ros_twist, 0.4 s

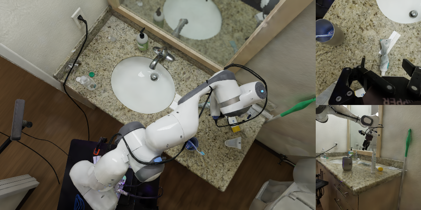R 449 -488 169, -4 34 -94, 99 13 0, 89. Camera 211 -250 1241, 19 3 -98, 14 -99 0

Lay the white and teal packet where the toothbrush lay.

twist: {linear: {x: -0.001, y: 0.001, z: -0.001}, angular: {x: 0.01, y: 0.00, z: 0.00}}
gripper: {position: 0.089}
